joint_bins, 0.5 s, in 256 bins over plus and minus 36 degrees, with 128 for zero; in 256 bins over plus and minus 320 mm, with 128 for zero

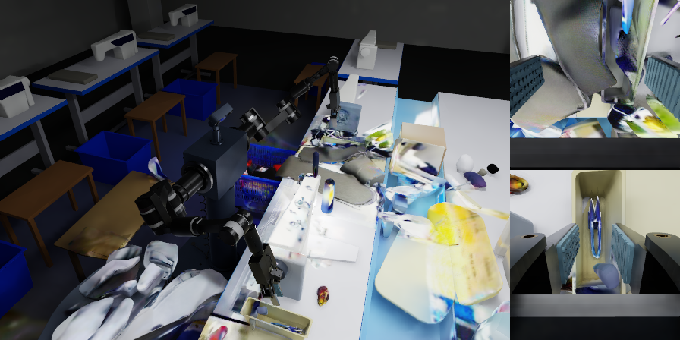R joints 27 38 -47 92 97 -10, 632 -570 175, 34 4 -94, 10 -100 -1, 30. L joints -44 23 -54 100 -123 10, 457 679 226, 17 2 -98, -11 99 0, 83. Torso joints 0. Base. Camera 945 -1358 1285, -37 74 -56, 89 45 0

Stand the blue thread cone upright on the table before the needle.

128 128 128 128 128 128 92 147 167 141 81 150 183 255 128 128 128 129
